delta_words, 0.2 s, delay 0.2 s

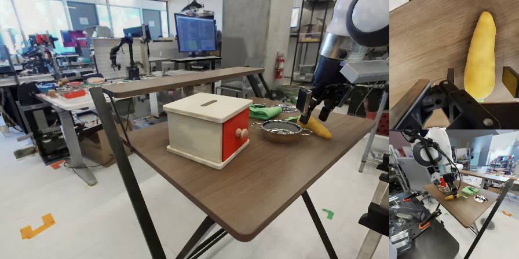R 319 202 536, -6 98 21, -96 1 -29, 62. Camera 235, -1 38 92, 100 3 0

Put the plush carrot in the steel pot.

R left 5 down 10 away 4 tipaway 0 open 1
